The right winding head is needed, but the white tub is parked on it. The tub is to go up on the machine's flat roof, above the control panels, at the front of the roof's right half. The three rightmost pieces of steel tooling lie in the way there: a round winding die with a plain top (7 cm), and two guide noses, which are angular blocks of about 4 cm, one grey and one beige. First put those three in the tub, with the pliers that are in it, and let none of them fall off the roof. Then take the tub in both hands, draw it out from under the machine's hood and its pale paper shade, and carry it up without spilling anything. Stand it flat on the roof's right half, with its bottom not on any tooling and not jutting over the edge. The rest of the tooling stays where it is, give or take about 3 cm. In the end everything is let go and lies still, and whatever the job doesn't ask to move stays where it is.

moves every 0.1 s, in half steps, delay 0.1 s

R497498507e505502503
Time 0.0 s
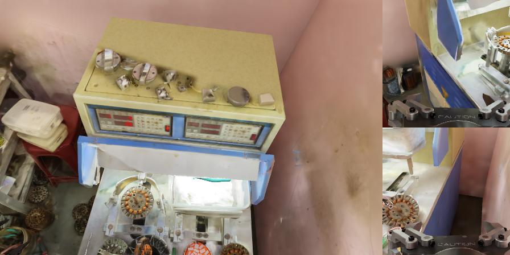C557 R603699231486559580598499518102e571663092 L384699279545557569583502444101e360662137

R493488526505498503500e517506511
R483474553511494506500e536510523
R476462577516492509500e553512538
R466450597519490512500e568514551
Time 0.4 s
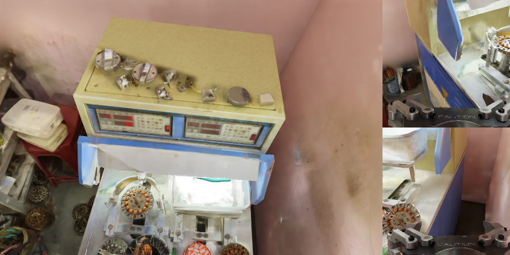C557 R600695240482553583598501520102e578664098 L384699279545557569583502444101e360662137

R457438614519488514500e580512567
R447428624520486516500e590506583
R438418630520484516500e593498597
R428412632518486517500e591486607
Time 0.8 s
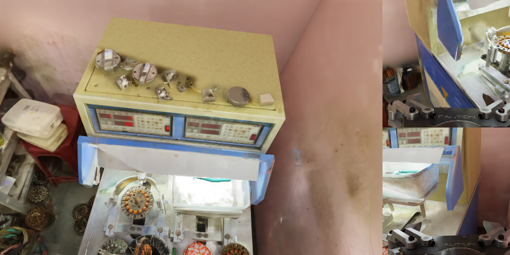C557 R589680265468538587595509530102e594664113 L384699279545557569583502444101e360662137

R422406631514486515500e587470618
R413406627507486515500e579450628
R412408621503488512500e567432631
R408414612499492506500e553414630
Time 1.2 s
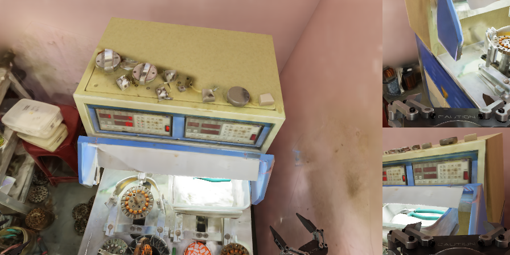C557 R572661291457528586590518539102e609655137 L384699279545557569583502444101e360662137

R410420603497496503500e535400625
R410430593492498500500e518386619
R422438584489502494500e499370607
R438442573489508488500e479364591
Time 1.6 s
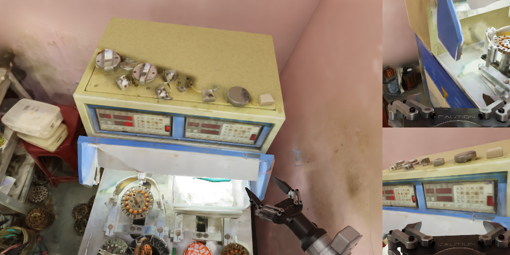C557 R554647310456533583589521539102e613634161 L384699279545557569583502444101e360662137

R450450564488514484500e463364576
R462456553488516482500e450366562
R475456544490518482500e438374546
R492460537492522481500e431386531
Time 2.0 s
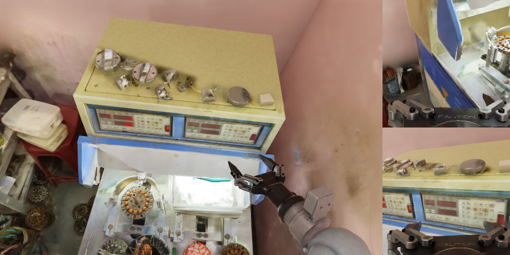C557 R545639321469545584595515527102e605608174 L384699279545557569583502444101e360662137

R502460526494522481500e429398520
R508462519496522482500e431412511
R513464514497520484500e435428504
R514470507497516486500e445444502
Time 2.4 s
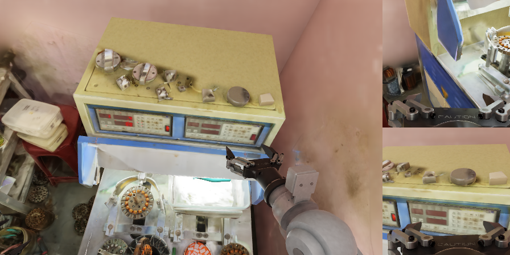C557 R545632325488551585599504512102e593590178 L384699279545557569583502444101e360662137

R513474505500514490500e459460499
R511484504501508494500e475478499
R504494501e489490498
R504498501
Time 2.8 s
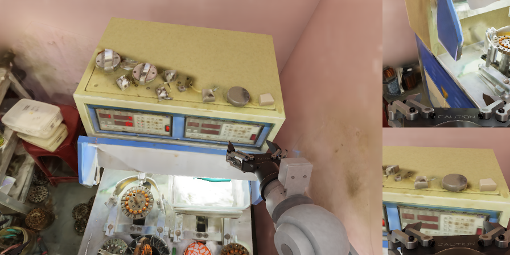C557 R547629326495551586600499506102e586583178 L384699279545557569583502444101e360662137

hold
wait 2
R506500509498502502500e495496505
R525504531497506503500e485490524
R550510561495510503500e471486547
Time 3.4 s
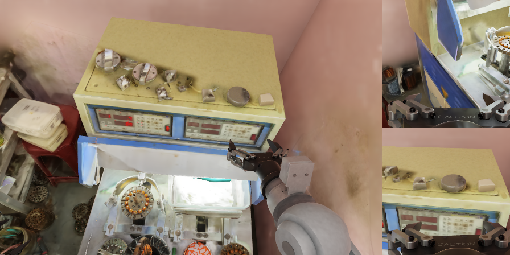C557 R548628328496552585600500505102e585582180 L384699279545557569583502444101e360662137

R570514585493512504500e460484568
R579510600494512501500e450486582
R580502603498512498500e443492588
R569494600500512498500e443498586
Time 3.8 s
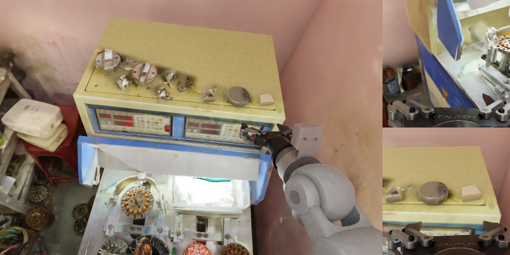C557 R561630347501555583600502498102e575580194 L384699279545557569583502444101e360662137

R554488589501508496500e448504579
R535484568503504495500e458508562
R521490542e474506538
R510496518e489504517
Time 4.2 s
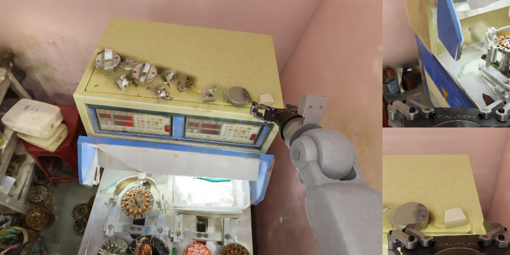C557 R568628360505554584600500495102e567580206 L384699279545557569583502444101e360662137

R505502505
hold
R502504500
R500504500
hold
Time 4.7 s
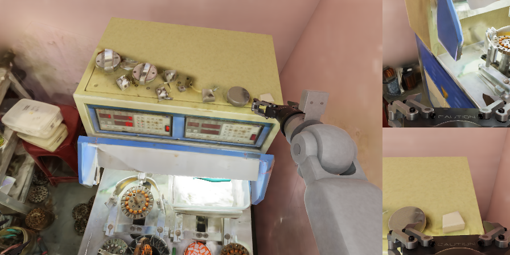C557 R569628361505554584600500494102e566580207 L384699279545557569583502444101e360662137

hold
hold
hold
R503520514500500500466
R506538527500500500466
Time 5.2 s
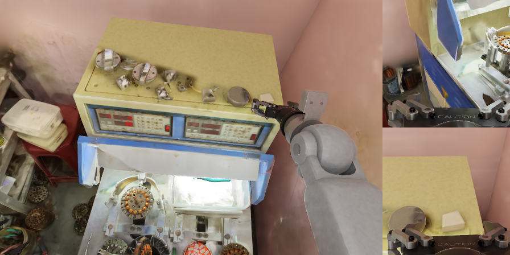C557 R569628362505554584600500494094e566581209 L384699279545557569583502444101e360662137

R502542528498500500475
R501528524500500500493e520528524
R500512518e524526515
R499512513
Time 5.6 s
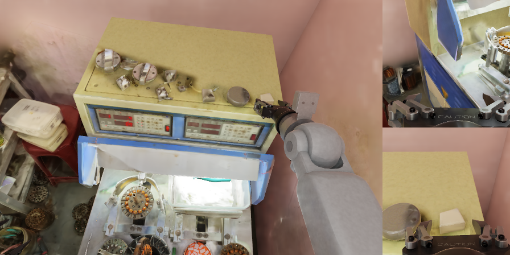C557 R570635367506554584600499494069e568585213 L384699279545557569583502444101e360662137

R496506509
R498502509
R497500505500500500460
R497498503500500500460e509506502
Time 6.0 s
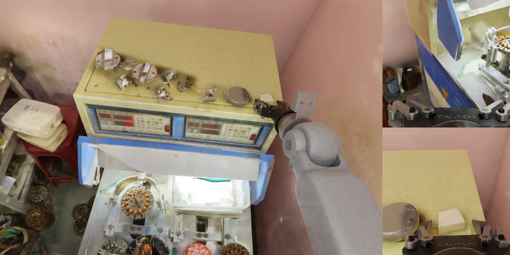C557 R570637368506555584600500494059e569587215 L384699279545557569583502444101e360662137

R496498501500500500460e508506500
R498498500500500500460
R498498500500500500460
R498498500500500500460
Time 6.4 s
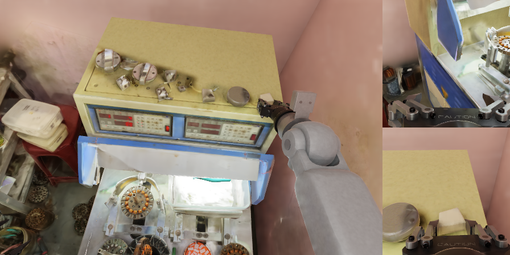C557 R570637368506555583600500494044e569587215 L384699279545557569583502444101e360662137

R498474500
R498450500
R496432493
R496428482
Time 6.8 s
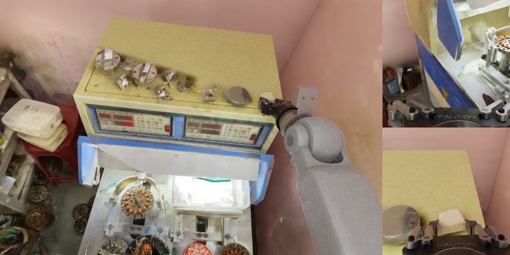C557 R570631367506556583600499493044e569586214 L384699279545557569583502444101e360662137

R495442468
R495452458
R494460452
R493462450
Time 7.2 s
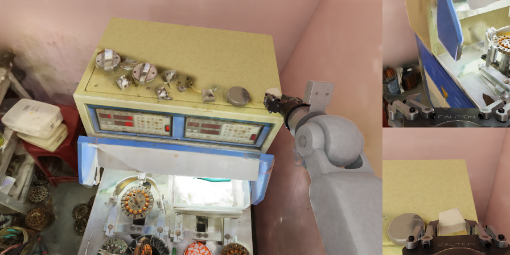C557 R569622360506555583600499494044e569582207 L384699279545557569583502444101e360662137

R495462450
R495462450
R496470464
R499478476
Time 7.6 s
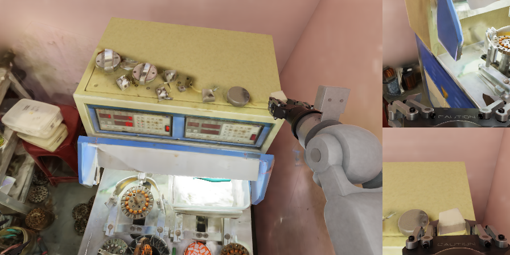C557 R568616352506555583600499494044e571578199 L384699279545557569583502444101e360662137

R501492487
R501494494
R502498498
hold
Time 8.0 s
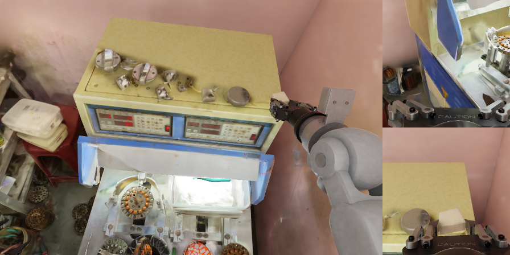C557 R568614350506555583600499494044e571578196 L384699279545557569583502444101e360662137

R502496500
R502496500
R502496500
hold
hold
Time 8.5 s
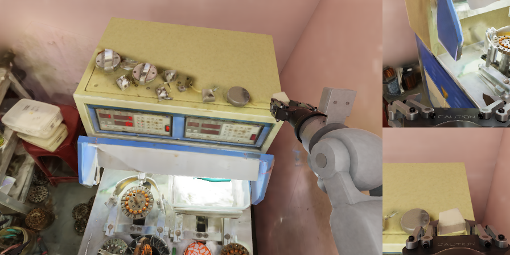C557 R568614350506555583600499494044e571578196 L384699279545557569583502444101e360662137

hold
R493510497e503502497
R477538489496498501490e509504496
R446580477490494502490e518510496
R418612462486490503490e525514494
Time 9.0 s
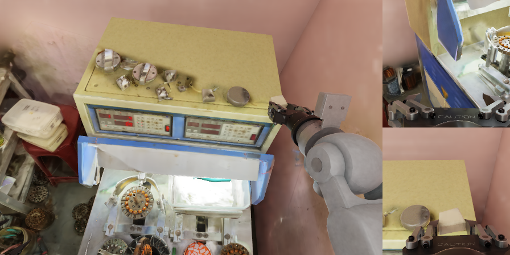C557 R565621348505556582600499494044e574579195 L384699279545557569583502444101e360662137

R396638443482488504490e531518493
R383648421480486502490e535522492
R374646400482484502490e539524490
R375636386484484501490e538524488
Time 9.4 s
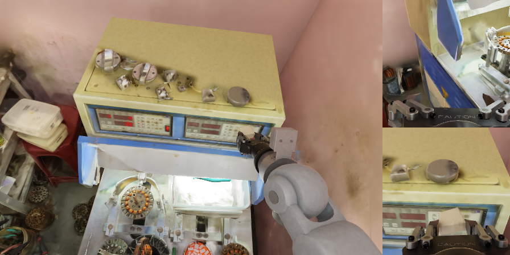C557 R545647334499565576600501501044e580582194 L384699279545557569583502444101e360662137

R384624378484484499490e535524490
R396604379485484497490e531524491
R417582391489486496490e525520493
R438560411491488498490e519516494
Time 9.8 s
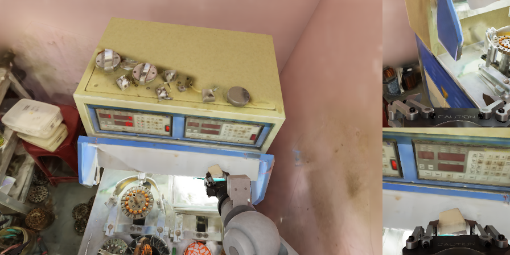C557 R528666314494571570600500508044e585586192 L384699279545557569583502444101e360662137

R461538443496492499490e511510496
R480516476e506506499
R492504493
hold
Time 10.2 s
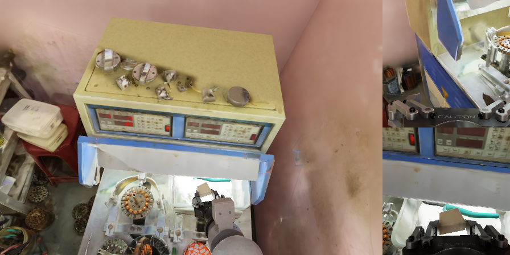C557 R522672304492573568599499512044e588588191 L384699279545557569583502444101e360662137

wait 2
R498522509496500499490
R499544516494500499490
R499558523492500500490
R503558522492500500490
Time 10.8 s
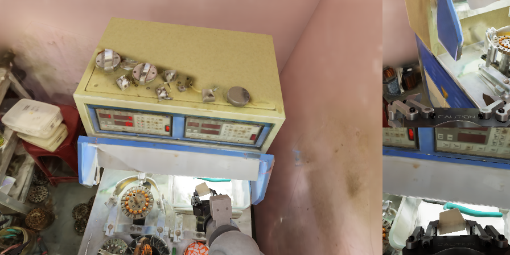C557 R522679307492575565599500513044e587590196 L384699279545557569583502444101e360662137

R502546518494500499490e503524540
R503534514494500499490e507526533
R498522511
R498512511
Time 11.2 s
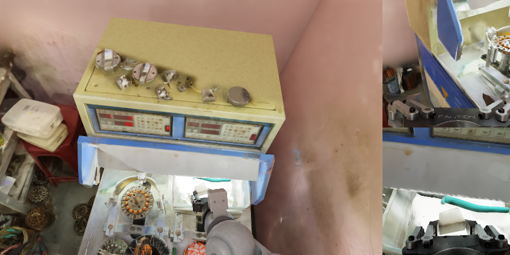C557 R522687309492578562599500513044e587593202 L384699279545557569583502444101e360662137

R497508507
R497508507
R499504504502500500514e508514509
R498502502500500500514e508512507
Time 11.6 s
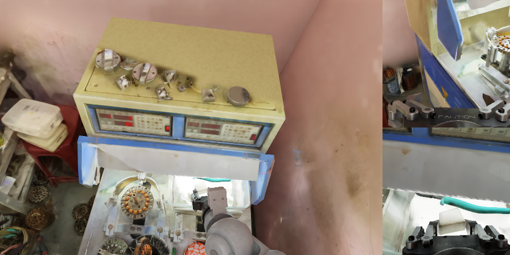C557 R522688311493578563599499513044e587594203 L384699279545557569583502444101e360662137

R496500499500500500513
R498504498498500500505
R498504498
R497504497
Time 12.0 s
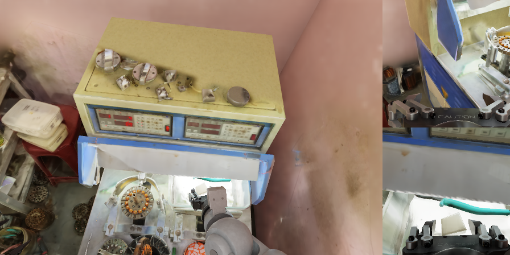C557 R522688311493578563599499512057e588595204 L384699279545557569583502444101e360662137

hold
R497482488504500499500
R499460476506500501500
R498446472509500502500
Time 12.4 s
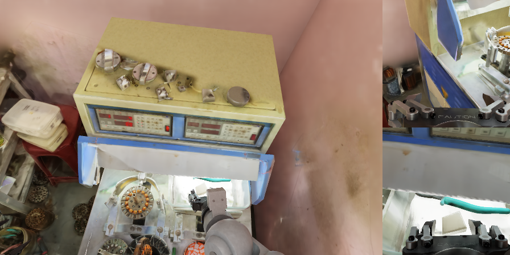C557 R522684309493577564599499512057e589594201 L384699279545557569583502444101e360662137

R500446471508500500500
R500452471506498501540e522504460
R498452474504498501540e523508464
R501472485502500502534
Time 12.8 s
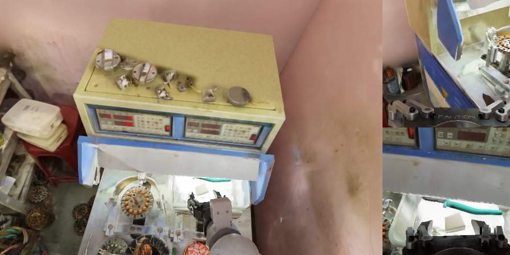C557 R522675303492574567599500513086e592594194 L384699279545557569583502444101e360662137

R499488496502500500515
R502502498500500500505
hold
hold
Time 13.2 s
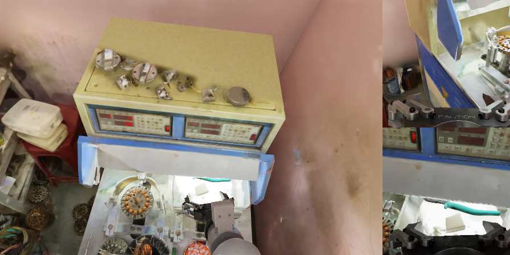C557 R522673303491573567599500513100e592594193 L384699279545557569583502444101e360662137

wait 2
R504496509e497496503
R512484536502502502500e488490509
R526464572505506503500e477482517
R539444604509508502500e468476523
R554424625511508504500e459472529
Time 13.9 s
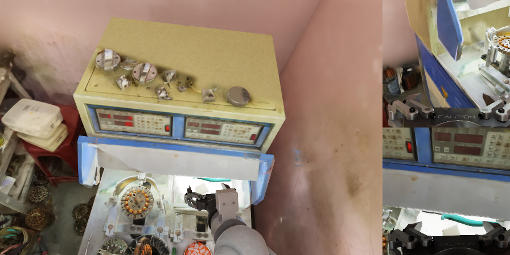C557 R525668315491571570599501511100e589591195 L384699279545557569583502444101e360662137

R565408637513508503500e453470531
R576390641516510501500e450470531
R576378633518508500500e446470532
R575372619518508498500e447474530
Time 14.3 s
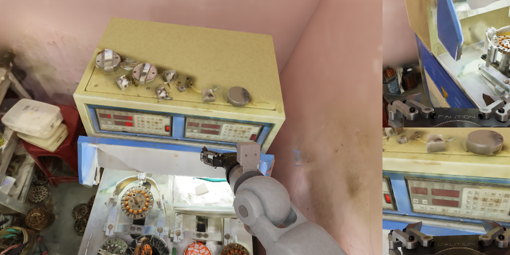C557 R536648341492564576600503509100e580586201 L384699279545557569583502444101e360662137

R569372602518506496500e450478525
R552380579518504496500e456482522
R543406556514504497500e467486515
R527440531508502498500e479492509
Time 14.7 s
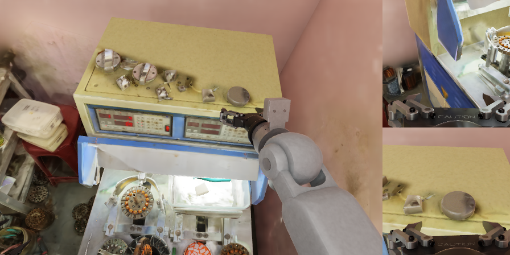C557 R546627357495556583600500506100e572582205 L384699279545557569583502444101e360662137

R513472514e491496504
R505492505
hold
hold
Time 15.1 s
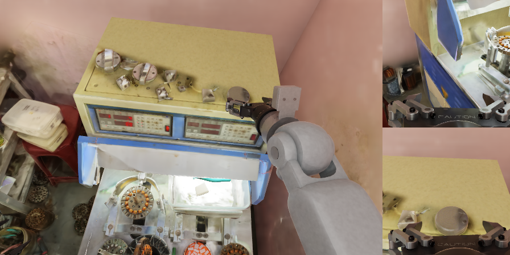C557 R547623358495555584600500506100e570582207 L384699279545557569583502444101e360662137

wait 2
R499518515
R499536531
R498550537
R500548539
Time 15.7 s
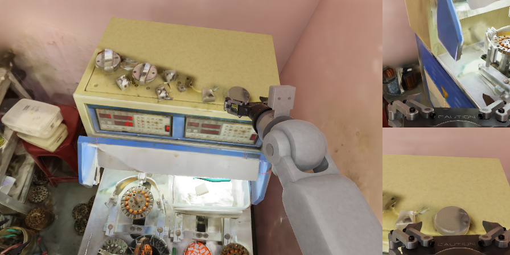C557 R547629363495555584600500506100e569584211 L384699279545557569583502444101e360662137

R499538535
R501534533
R501520522
R501514514
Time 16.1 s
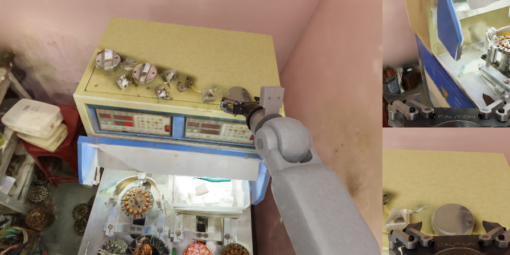C557 R547636369495555583600500506100e567587217 L384699279545557569583502444101e360662137

R500504510
R500504508
R499502504500500500460
R500500502502500500460
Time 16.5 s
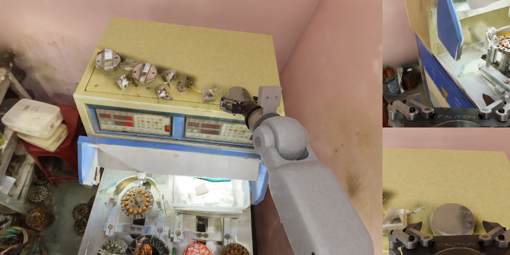C557 R547637370495555583600500506092e567588218 L384699279545557569583502444101e360662137

R500498502502500500460
R500502500500500500460
R500502498500500500460
R500502498500500500460
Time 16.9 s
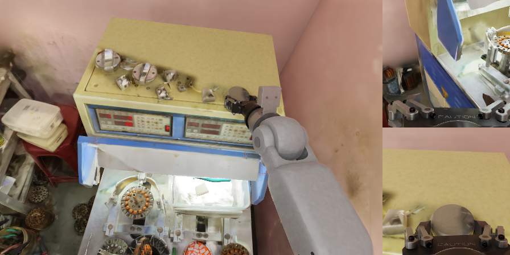C557 R547636371495554584600499506070e567588218 L384699279545557569583502444101e360662137

R500502498500500500460
R500478500
R500454500
R499438488
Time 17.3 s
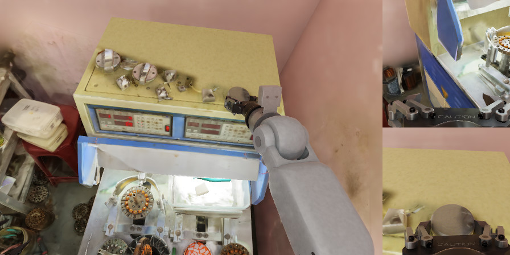C557 R547636370496557582600499506070e567587217 L384699279545557569583502444101e360662137

R495422478
R497424466506500501490
R493436459
R492442455
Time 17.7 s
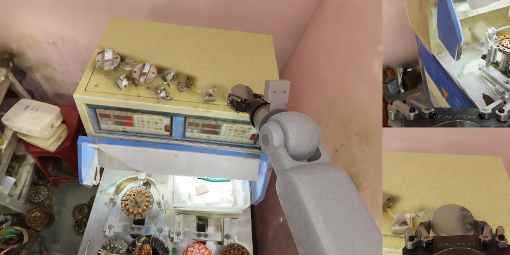C557 R547627363496556582600499506070e567583212 L384699279545557569583502444101e360662137

R490442455
R493448467
R493458477
R496470489
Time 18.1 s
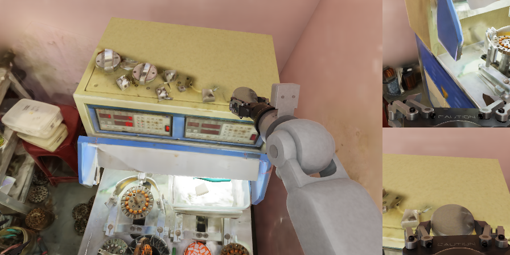C557 R546621356496556583600499506070e569580205 L384699279545557569583502444101e360662137

R495474497
R497476503
R497476503
R497476503
R497476503
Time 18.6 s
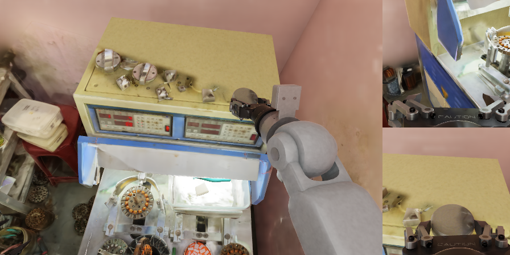C557 R546621355496556583600499506070e569580204 L384699279545557569583502444101e360662137

R498480502
R500486502
R500492502
R500496502
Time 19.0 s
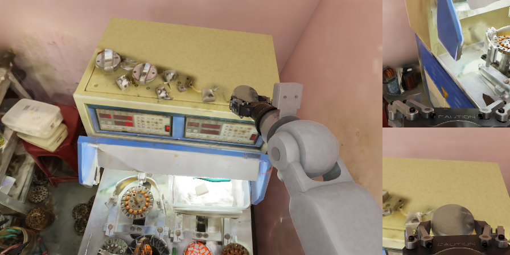C557 R546618355496555583600499506070e569579204 L384699279545557569583502444101e360662137

hold
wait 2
R499506494e501498496
R498526480496500499490e503496487
R497556458491498496490e507492474
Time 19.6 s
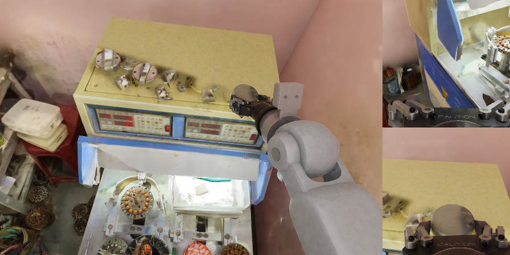C557 R545618355495554584600499506070e569579203 L384699279545557569583502444101e360662137

R497586437489498494490e512488461
R494608415487496495490e514486450
R490624396483496496490e516486441
R489634382481496496490e516488439
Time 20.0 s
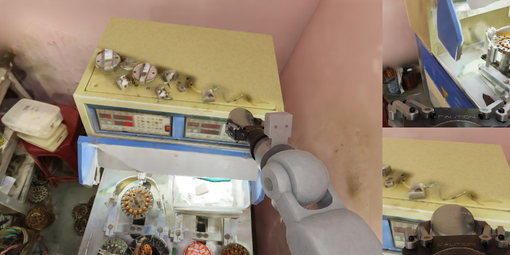C557 R544634342496560580600497508070e571577195 L384699279545557569583502444101e360662137

R485634372481494498490e515490437
R481632367482494500490e516494439
R480620371482496502490e514498444
R479604384484496501490e513498454
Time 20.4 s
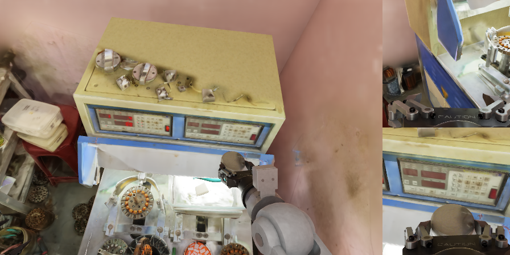C557 R541660315493569572599498511070e574575182 L384699279545557569583502444101e360662137

R482580408488498503490e509500465
R489552439492498502490e506500478
R496524472e502500491
R500510492
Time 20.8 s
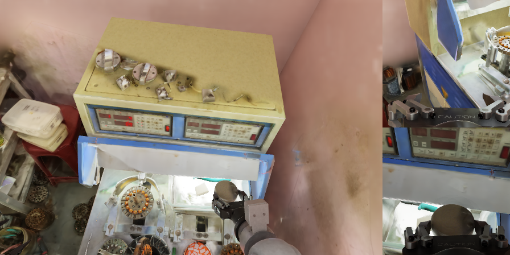C557 R538670303492573568599499513070e576575177 L384699279545557569583502444101e360662137

R501506496
R501506496
R501506496
R501508496
R501506496
R499504496
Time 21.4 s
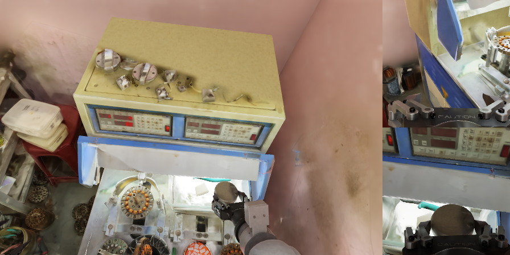C557 R538671303492573568599499513070e576575177 L384699279545557569583502444101e360662137

R500504498
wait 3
R500524508496500499490
R501546514494500499490
R500554520492500500490
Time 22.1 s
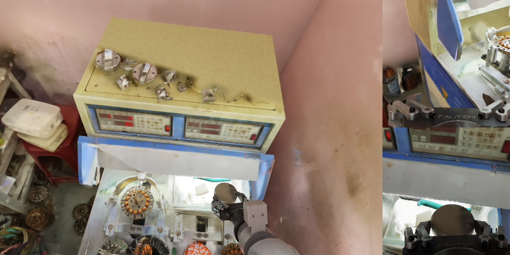C557 R539676303492575566599499513070e576576180 L384699279545557569583502444101e360662137

R499550525494500499490
R498538527496500499490e511520549
R496534521496500499490e517524541
R498518519
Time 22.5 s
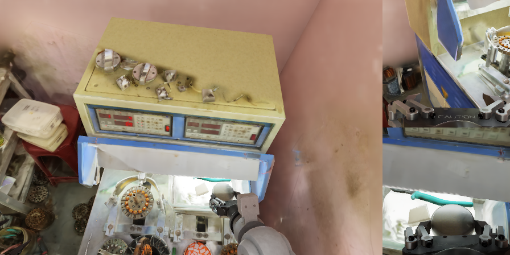C557 R539684307493578563599499513070e576578189 L384699279545557569583502444101e360662137

R499512513
R498504511
R498502509
R497498507500500500514e511510506
